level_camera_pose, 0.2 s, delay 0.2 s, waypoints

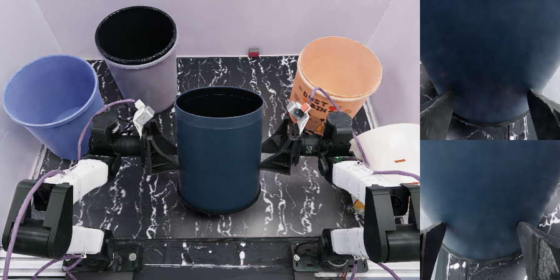R 138 772 412, -100 4 9, 10 54 84, 84. L -93 780 410, 100 5 5, 7 -58 -81, 84. Camera 958, 0 86 51, 100 0 0
R534693353400504509510554584084 L477695353600505505507442419084

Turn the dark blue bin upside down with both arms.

R532690353400506504507583555082 L477690353600505498503416445083
